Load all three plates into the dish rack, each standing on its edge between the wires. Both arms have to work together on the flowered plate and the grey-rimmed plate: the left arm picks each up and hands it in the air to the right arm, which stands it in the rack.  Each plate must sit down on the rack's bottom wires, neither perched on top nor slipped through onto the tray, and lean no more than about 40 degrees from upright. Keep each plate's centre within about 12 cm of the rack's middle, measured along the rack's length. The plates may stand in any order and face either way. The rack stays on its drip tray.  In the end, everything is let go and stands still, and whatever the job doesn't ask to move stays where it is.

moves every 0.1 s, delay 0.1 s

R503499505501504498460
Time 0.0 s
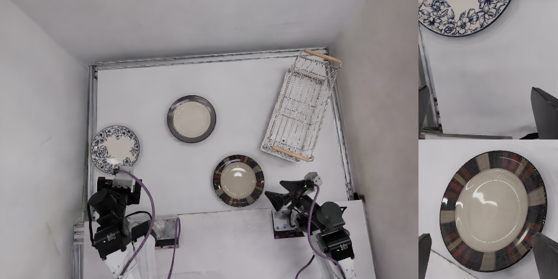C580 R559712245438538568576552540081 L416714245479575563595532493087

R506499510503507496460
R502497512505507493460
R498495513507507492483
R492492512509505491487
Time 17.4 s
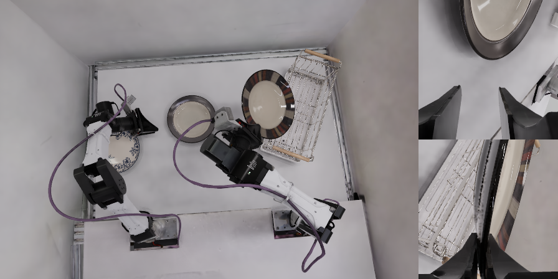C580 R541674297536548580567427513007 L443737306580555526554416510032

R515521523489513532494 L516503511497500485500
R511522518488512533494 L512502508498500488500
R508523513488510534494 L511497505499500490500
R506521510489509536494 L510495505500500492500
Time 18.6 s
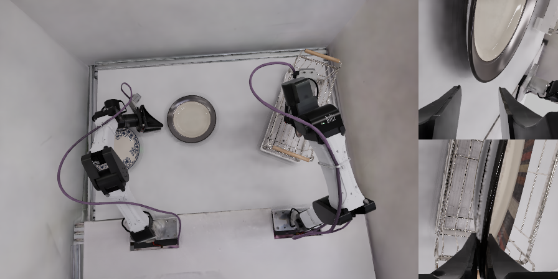C580 R574683306524584549597480486007 L446741309586546524544411513032

R478497519505497544494 L503496498
R477494520507497542494 L501499498
R475491520508496538494 L500500498
R474489520509496535494 L500501498
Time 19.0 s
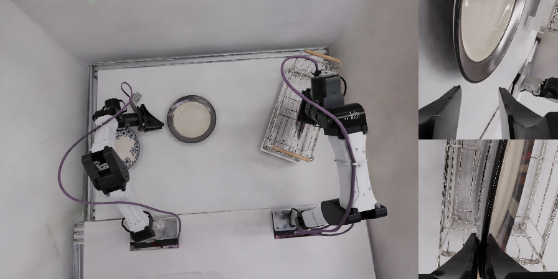C580 R581687307509589544597501478007 L447740310587544524542410513032

R473486519510495530494 L500501498
R471485518511495526494 L500501498
R469483517511494524494 L500501498
R467482517512493522494
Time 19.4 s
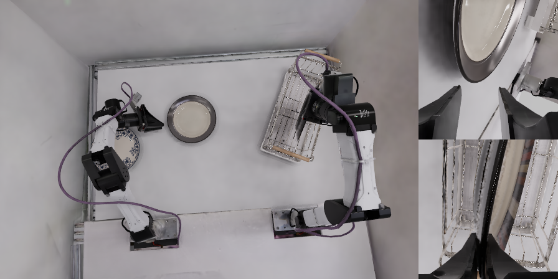C580 R583688307505590543597506475007 L447740309587544524541410514032

R467481517512493522494
R467481517512493522494
R467482517511493521494 L499499501
R467482517511493521494
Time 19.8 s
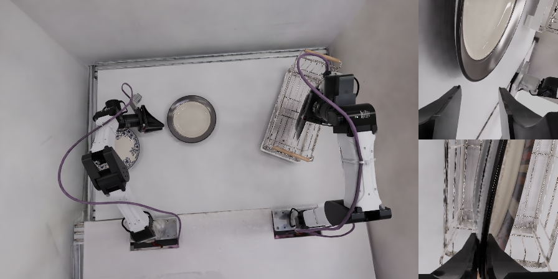C580 R582688307503590544596509475007 L447741309587544523541410515032

R468483517511493520494
R470485516510493519494 L499498501
R472488513508493516494 L499498501
R475492511505493514494 L499498501
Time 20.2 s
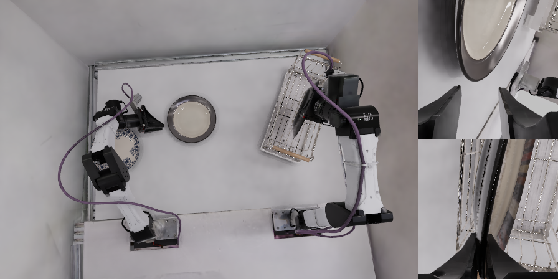C580 R580685309498587550596517476007 L447741309587544523541410515032

R477495508503493512494 L499498501
R481497504501493510494 L499498501
R485498502500494508494 L499498501
R488499501500495506494 L499498501
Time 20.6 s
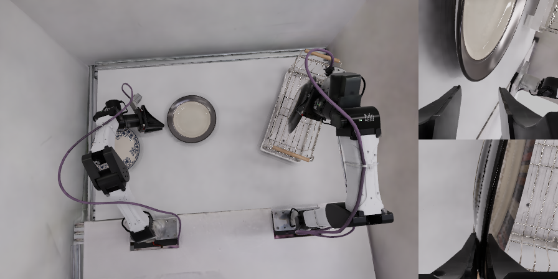C580 R576684311490585552595524480007 L447741309587544523541410515032

R492500501500497504494
R495501501
R498501501
hold
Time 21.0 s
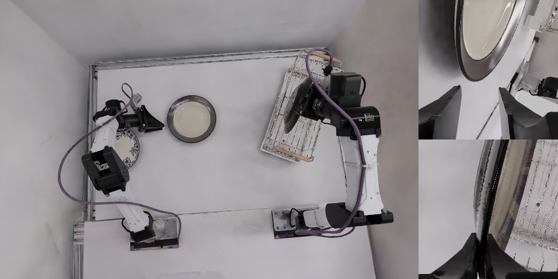C580 R574683311486584552594527482007 L447740309587544524541410515032

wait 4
R500503497
R500504495
R499505492
R499504489
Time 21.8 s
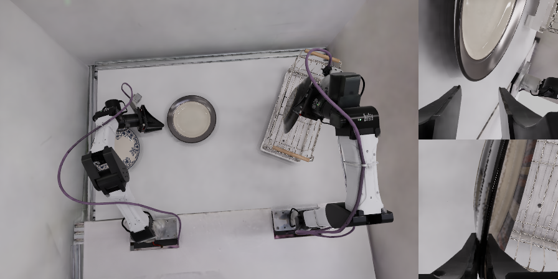C580 R574685311486585551595527482007 L447740309587544523542410515032

R498500487
R498495486
R497492486503500500494
R496492487503500500494
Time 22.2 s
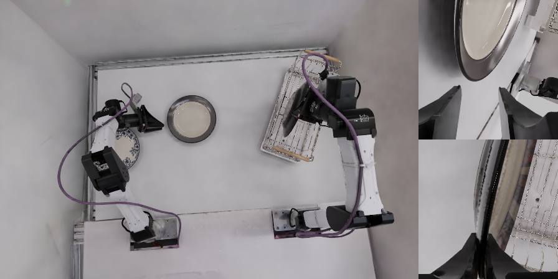C580 R575688308486586550595526481007 L447740309587544523542410515032

R496495487
R496498486
R496499486
R496497488
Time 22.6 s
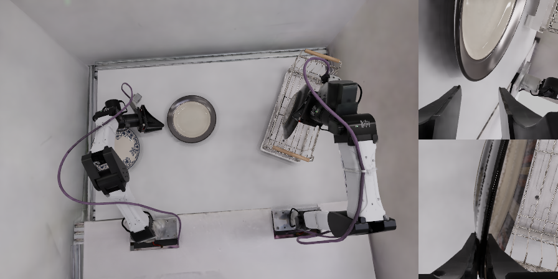C580 R575688306486585550595527481007 L447740309587544523542410515032

R495498490
R494500492
R494502491
R494503491
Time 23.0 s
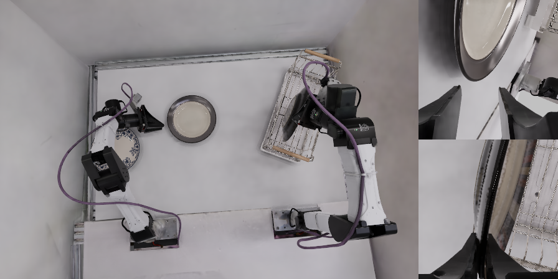C580 R574690304486585550594527481007 L447740309587544523542410515032

R495503492
R495502492
R495502493
R494502493
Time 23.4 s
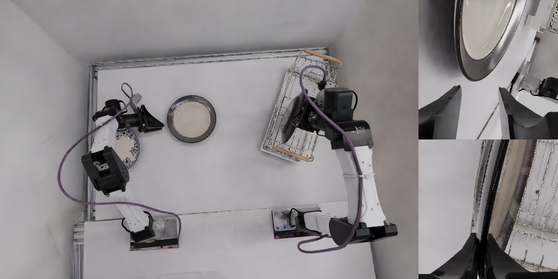C580 R574693303485585550594527481007 L447740309587544523542410515032

R495503492
R496504492
R497504492
R497503493
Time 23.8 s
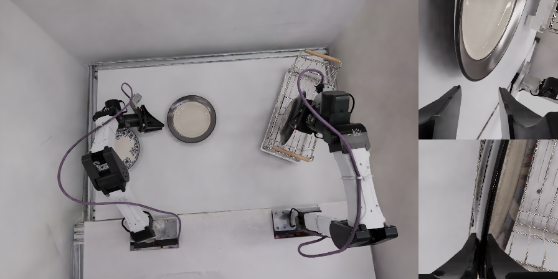C580 R574695302485585551594527482007 L447740309587544524542410514032

R497504493
R497506493
R497507493
R497510493
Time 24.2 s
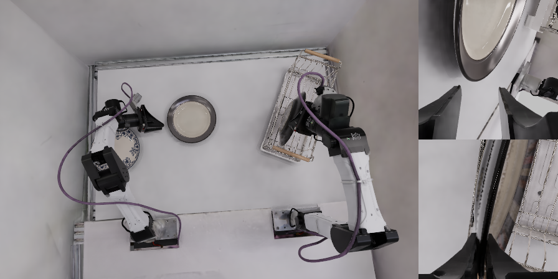C580 R574695301485584553594528482007 L447740309587544524542410514032

R498513493
R498515493
R499518493497501498495
R499521494496501498495
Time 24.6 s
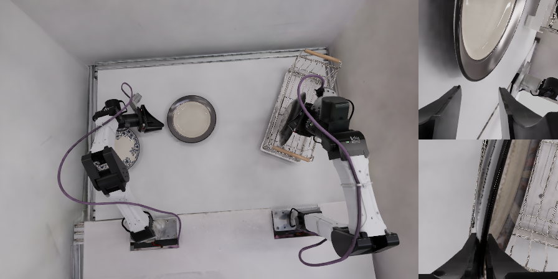C580 R573696301484582555594529483006 L447740309587544524542410514032

R499523494496501498495
R500526494495501498495
R501527494494501498495
R501526495493501498495
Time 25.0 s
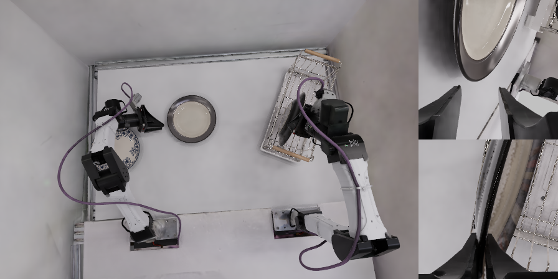C580 R573696300484580557594530485006 L447740309587544524542410514032

R500500500500500500495
R500500500
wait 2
R500501500500500500526 L501508502
R500501500500500500526 L503514505
R501500493498500499522 L508523507501500500500
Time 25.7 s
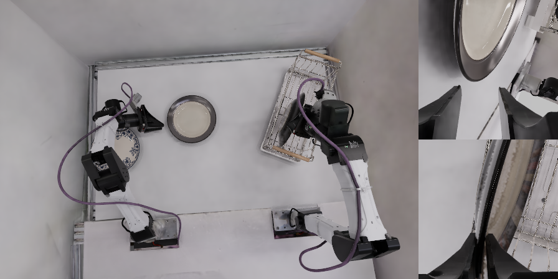C580 R572694303483577561594531486031 L447740310586544524542410513032

R503503481492500499500 L514532509
R505496472491500498500 L522536508
R506488465490500498500 L529539504495500498500
R506485465491500499500 L529538499493499497493
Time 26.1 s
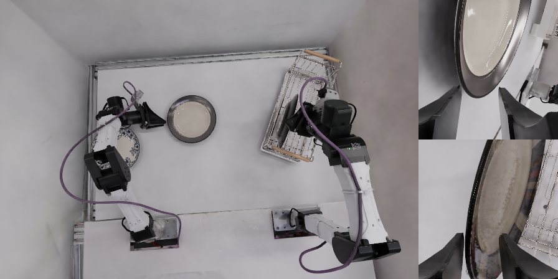C580 R573689300483577562594532487031 L452744314586544526544410507031

R506485467492500499500 L527535497492499497493
R506495473491500499500 L519529496493499498494
R505503478491500498500 L516525495493500498500
R504510481490500498500 L512524492493500499500
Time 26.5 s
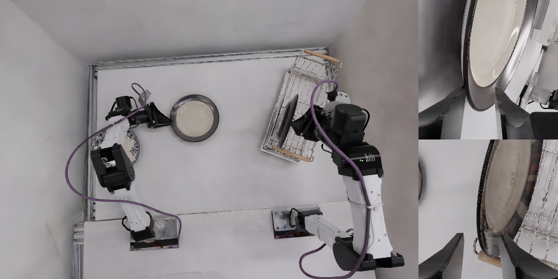C580 R574682297483575564594533487031 L456746315586543526543410508024

R503513483490500498500 L510524490492500499500
R503512484490500498500 L508524489492500499500
R503512485491500498500 L507524489492500499500
R503512485491500498500 L508523489492500499500
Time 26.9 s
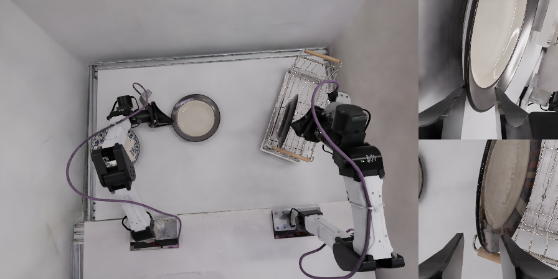C580 R574682296483575563594532487031 L457746315586544526543410508024

R503513485491500498500 L507523489492500499500
R503512486492500498500 L507522490493500499500
R502510489493500499500 L504516493495500499500
R501508493495500499500 L500507498
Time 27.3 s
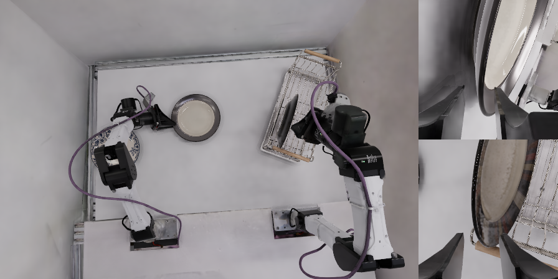C580 R574684294483578560594531485031 L459752312587544523542410514024

R501505496497499499500 L497498502
R501504499 L497496503
R500502501 L497496502
R500502502 L497496502
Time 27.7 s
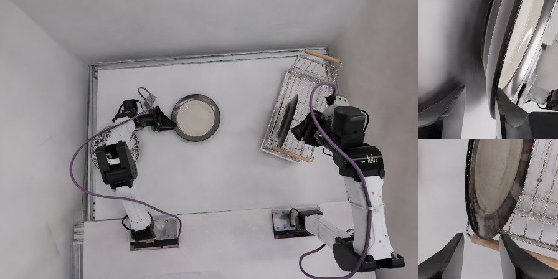C580 R574684292484580558594530485031 L460753312587544523542410515024

R500502502 L498496502
R500501502 L498496502
R500501502 L499496501
R500501502 L499496502
R500501502 L500496501
R500502502 L500496501
L500496501
L500496501
L500496501
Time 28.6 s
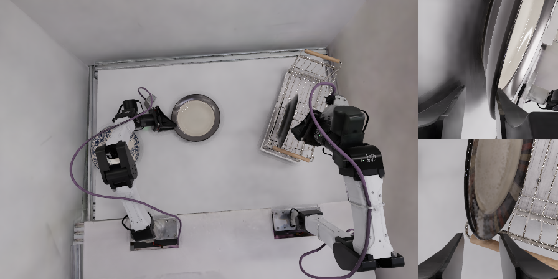C580 R574685292484580557594530485031 L460753312587544523542410515024

L500497501
L500497501
L500497501
L500497501
L500497501
L500497501
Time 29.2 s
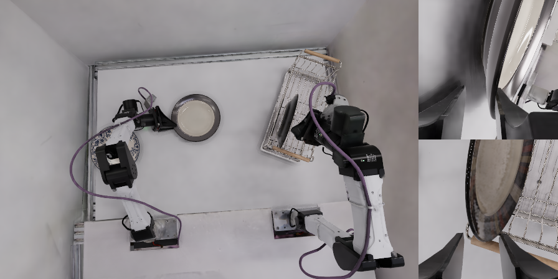C580 R574685293484580558594530485031 L460753312587544522542410515024

L497495498500501500500
L495494495
L488490492499501499500
L480487490
L474481491
L473477491
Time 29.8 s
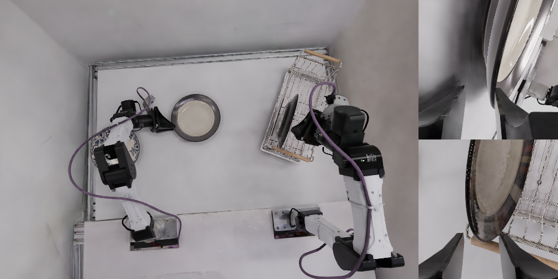C580 R574685293484580558594530485031 L456751310587545522542411515024

L478474492
L485473493
L491476494500501499500
L493479495
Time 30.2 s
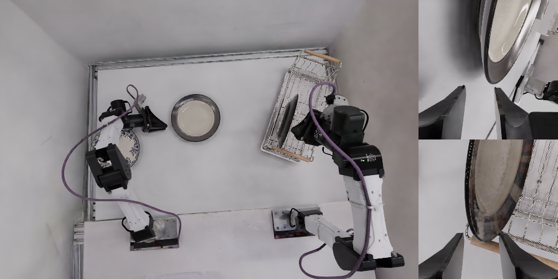C580 R574685293484580558594530485031 L449744310587545522542411514024

L494484496500500499500
L494488498
L495491498
L497492499
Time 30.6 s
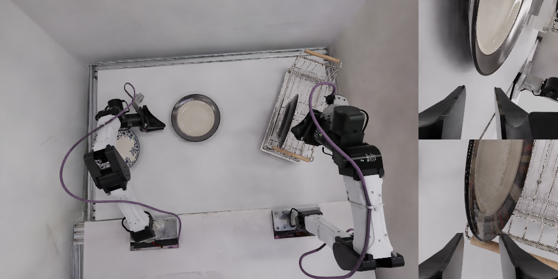C580 R574685293484580558594530485031 L449742309587544522542411515024

L497493499
L498494499
L498494500
L497494500
L498494500
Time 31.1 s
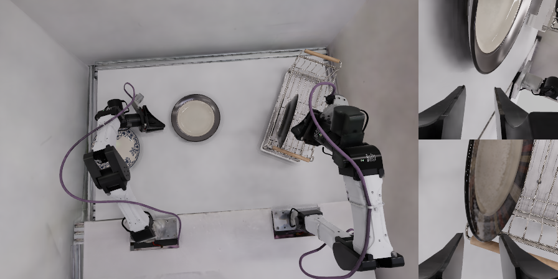C580 R574685293484580558594530485031 L448742309587544522542410515024

L498495500
L499497500
hold
hold
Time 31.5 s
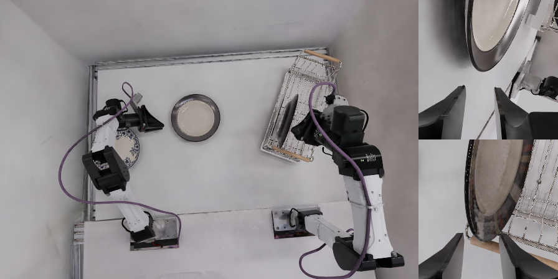C580 R574685293484580558594530485031 L448740309587544523542410514024

hold
hold
hold
L502499499500501500507
L503497498499501500507
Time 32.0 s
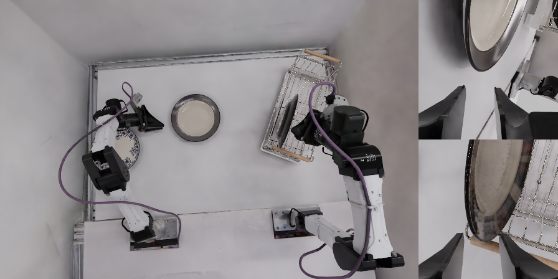C580 R574685293484580558594530485031 L448740309587544523542410514025

L506493501499502500505
L509489503499504500500
L510493507500505500500
L511503507499505500500
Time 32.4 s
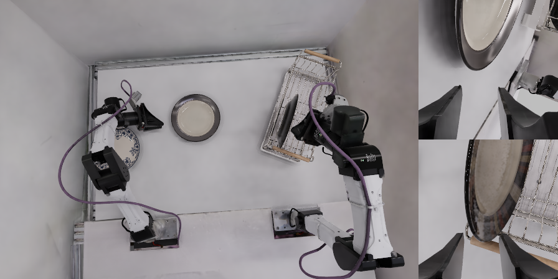C580 R574685293484580558594530485031 L447735311587544523542410511030

L514516502497505499500
L516527499494505499500
L514530497493504499500
L511526498493503499500
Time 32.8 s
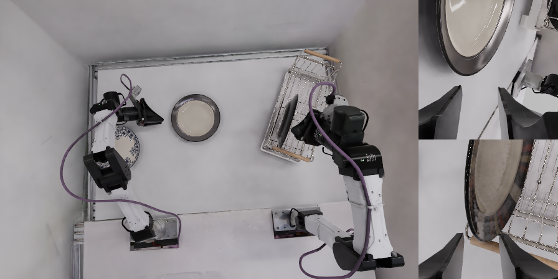C580 R574685293484580558594530485031 L449734314587544522543410508030

L509522497495503499500
L508520497495502499500
L508520496495502499500
L508521495494502499500
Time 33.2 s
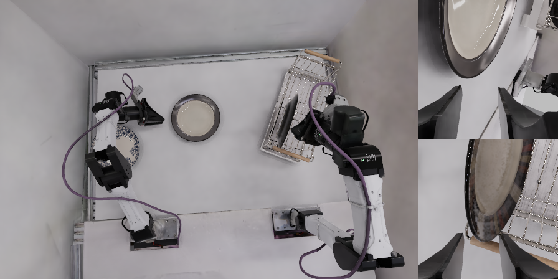C580 R574685293484580558594530485031 L449735314587544521543410507030

L508521495494502499500
L508519496495502499500
L505512497497501500500
L502504499
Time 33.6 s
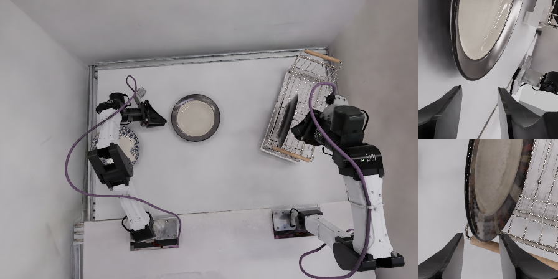C580 R574685293484580558594530485031 L451740313588543517542410511030

hold
L498499500
L498499500
L498499500
L498499500
L499499499
L499498499
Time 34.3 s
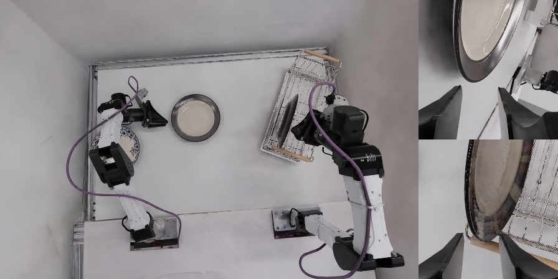C580 R574685293484580558594530485031 L452741312589543517542410511030

L499497500
L498495501
L498495502
L498495501
L499495501
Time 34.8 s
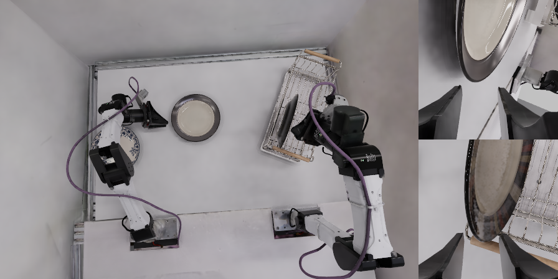C580 R574685293484580558594530485031 L452741312589543517542410511030

L499496501
L500498501
hold
hold
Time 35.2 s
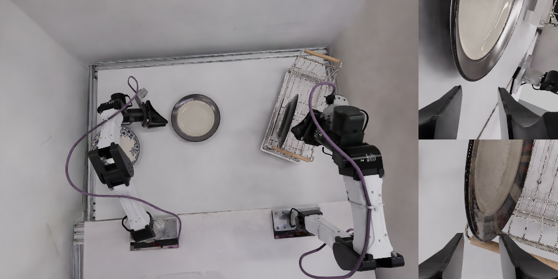C580 R574685293484580558594530485031 L452740312588544517542410511030

hold
L501508503
L502516505
L507525508
L512534509
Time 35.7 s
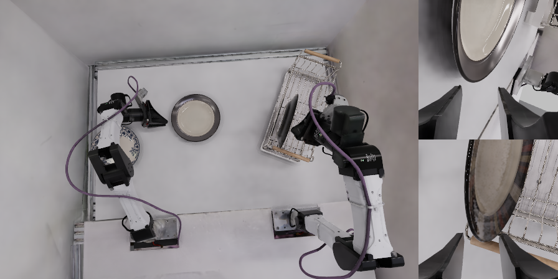C580 R574685293484580558594530485031 L451740314588544519543410509030

L521537508
L528540504497501499500
L530540500495501499494
L528537499495501499494
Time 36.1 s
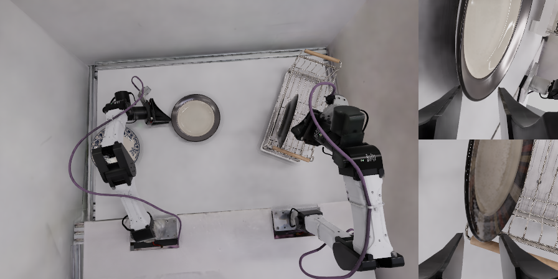C580 R574685293484580558594530485031 L458745316588544519544410508027

L520529499496500499495
L516525497496500499500
L512522495496501499500
L509518496496501499500
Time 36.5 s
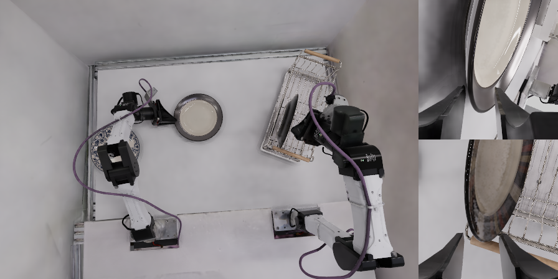C580 R574685293484580558594530485031 L461748317588544519543410509025

L506516496497501499500
L505516496497501499500
L505516496497501499500
L505516496497501499500
